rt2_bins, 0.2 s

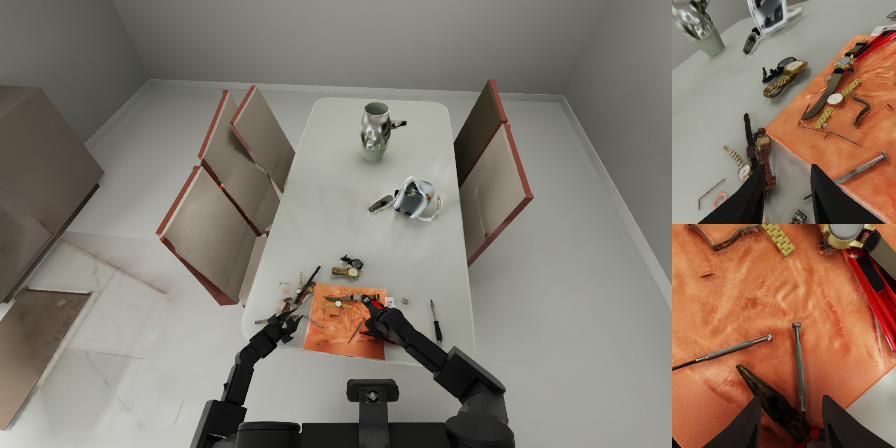R 427 -50 52, 31 27 -91, 64 -77 -1, 37. L 448 221 96, 75 -60 -27, -65 -61 -45, 29. Camera -53 43 1200, 64 3 -77, 1 -100 -3

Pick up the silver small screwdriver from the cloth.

0 130 135 125 127 130 135 158 129 130 129 135 124 117 179
